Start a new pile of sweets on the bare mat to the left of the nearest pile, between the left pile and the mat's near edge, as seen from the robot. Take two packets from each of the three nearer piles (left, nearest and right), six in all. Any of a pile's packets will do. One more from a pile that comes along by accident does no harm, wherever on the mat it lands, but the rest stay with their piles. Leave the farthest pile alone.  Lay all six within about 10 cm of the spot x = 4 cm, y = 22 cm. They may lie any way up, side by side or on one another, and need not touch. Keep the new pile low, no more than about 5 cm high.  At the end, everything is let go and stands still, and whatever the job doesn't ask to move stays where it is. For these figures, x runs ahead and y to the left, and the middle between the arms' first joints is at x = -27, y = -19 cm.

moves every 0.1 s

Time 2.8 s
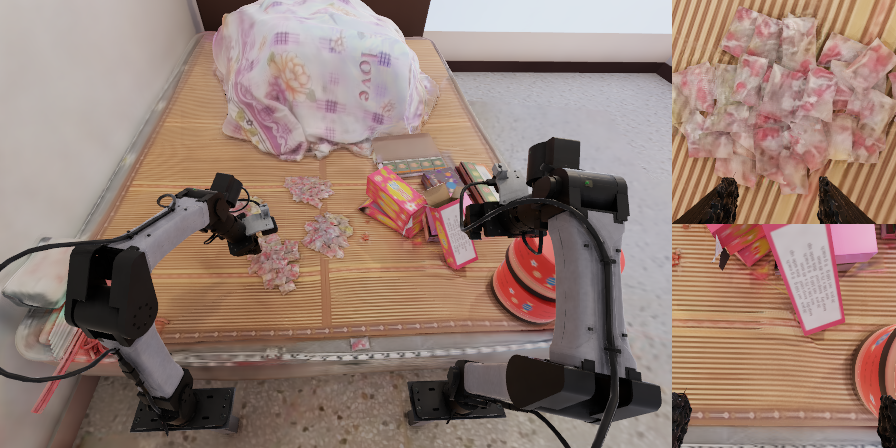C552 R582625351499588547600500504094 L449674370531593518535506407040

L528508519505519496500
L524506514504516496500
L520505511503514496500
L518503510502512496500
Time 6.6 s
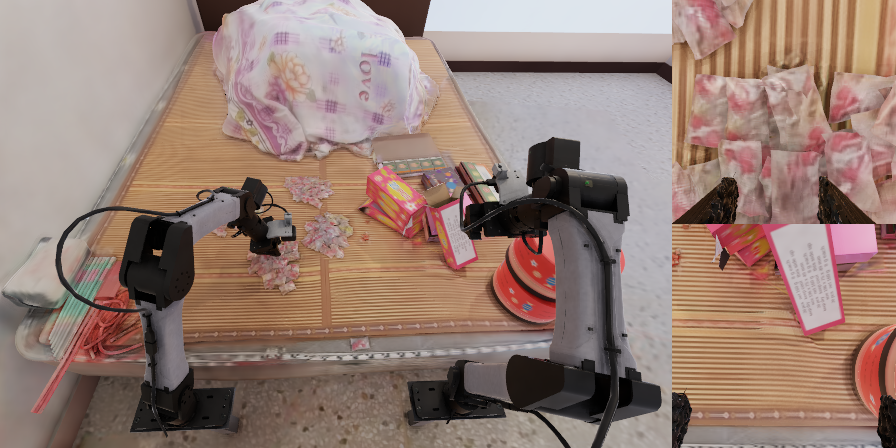C552 R582625351499588547600500504094 L460689376536593505508502400040

L497502496
L497502496
L498502497
L498506498498499501500
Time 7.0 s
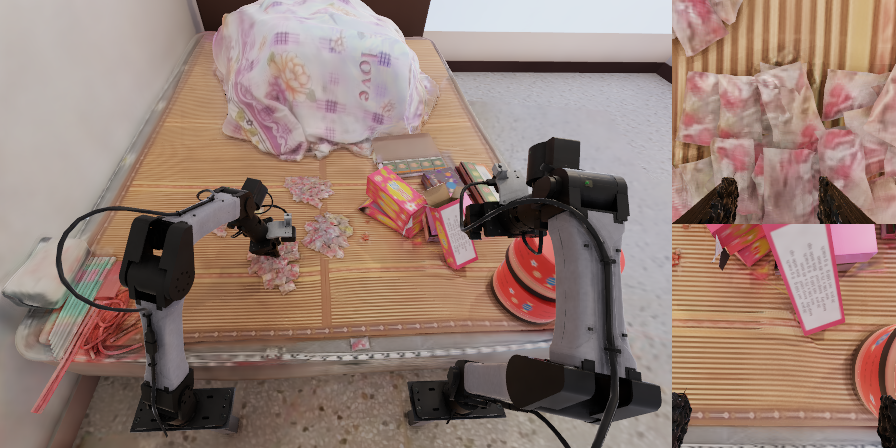C552 R582625351499588547600500504094 L460689375536593503508500400040

L498510498497499501500
L498512498497499501500
L498511498497499501500
L498506499
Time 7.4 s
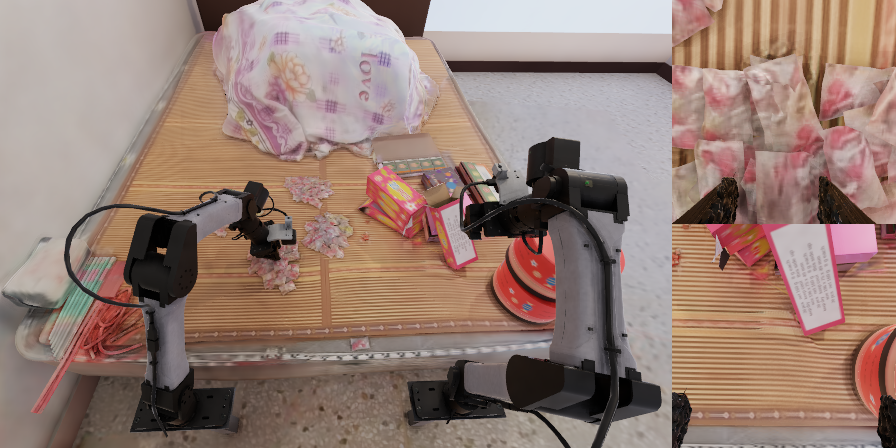C552 R582625351499588547600500504094 L460692375535594500508497400040

L499503500
L498502500500499501495
L498502500500499501495
L499502500500499501495
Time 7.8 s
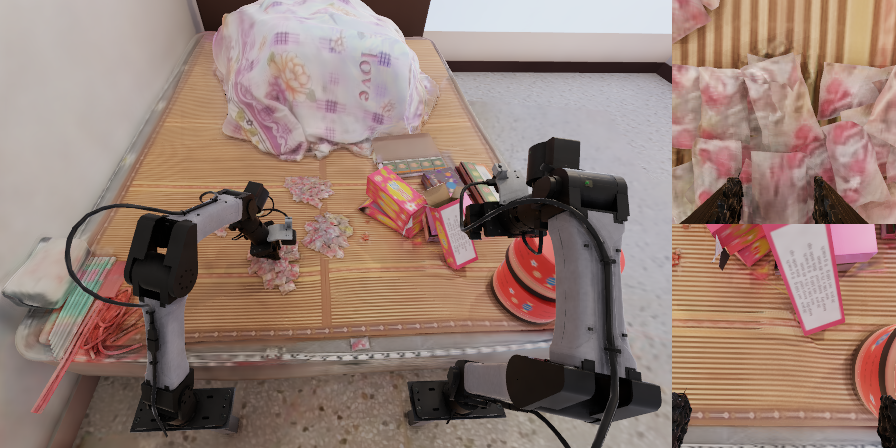C552 R582625351499588547600500504094 L460693374535594500508497400035

L499502501500499501495
L499502501500499501495
L499502501500500501495
L499502501500500501495
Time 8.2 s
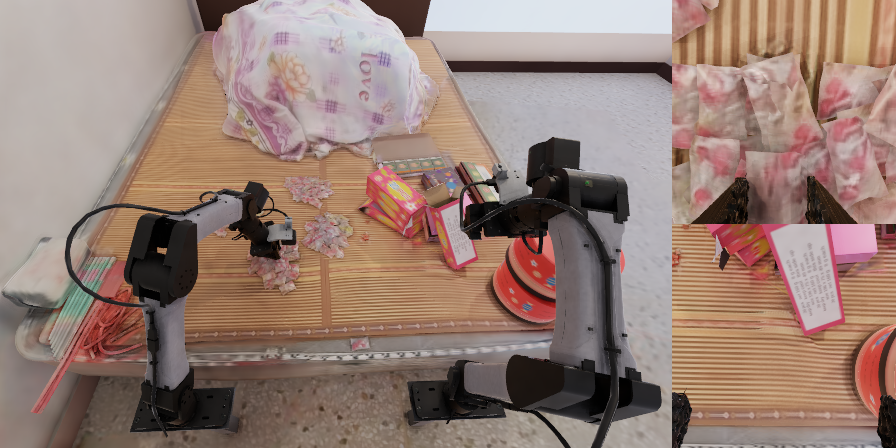C552 R582625351499588547600500504094 L460693374535594500508497400029

L499501501500500501495
L499501501500500500495
L499501501500500500495
L499501501500500500495
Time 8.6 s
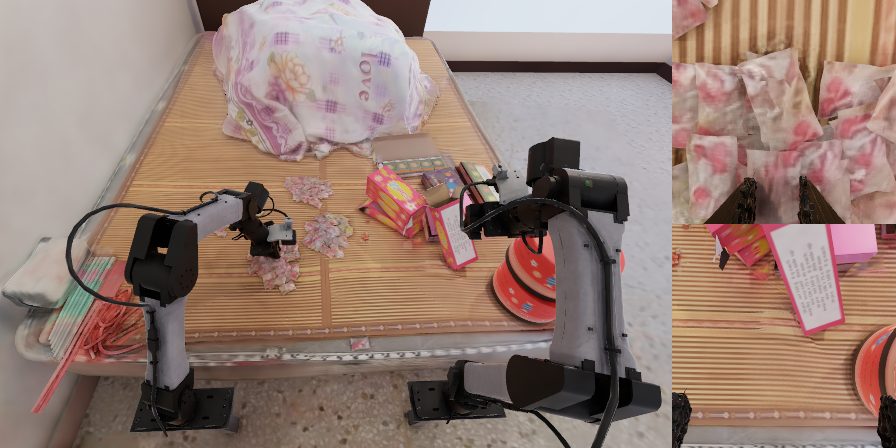C552 R582625351499588547600500504094 L459693374535594499508497400022

L499500501501500500495
L500500500501500500495
L500500500501500500495
L500500500500500500495
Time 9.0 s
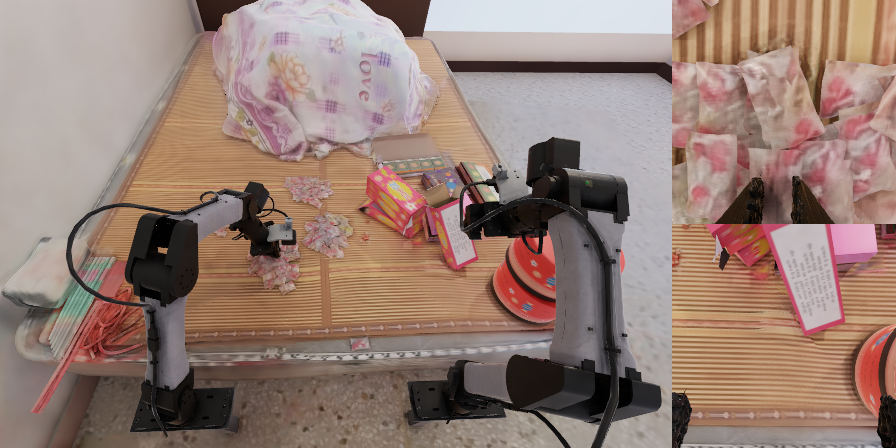C552 R582625351499588547600500504094 L459693375534594500508497400016

L500500500500500500495
L500500500500500500495
L500500499500500500495
L500500499500500500495
